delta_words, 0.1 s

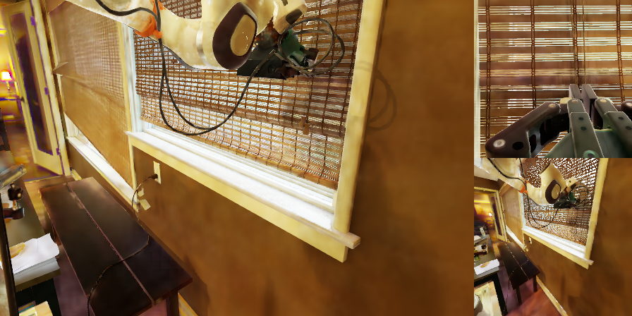R 184 7 748, 67 47 57, -64 -1 77, 5. Camera 636, 1 31 95, 100 -2 0

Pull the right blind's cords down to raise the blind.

R left 13 down 106 near 12 tipnear 1 tipleft 2 close 5
